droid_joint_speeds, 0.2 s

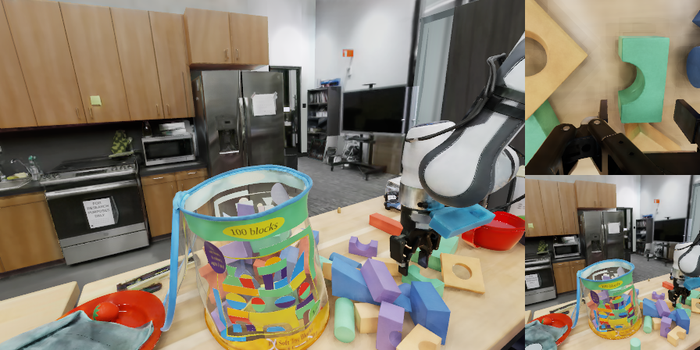R joints -1 -10 0 -167 2 158 10, 337 -7 43, -1 1 -100, 23 97 1, 63. Camera 113 556 437, 80 -53 -27, -57 -82 -7

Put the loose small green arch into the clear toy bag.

[-0.01, 0.10, 0.01, 0.00, -0.03, 0.10, 0.00, 0.74]
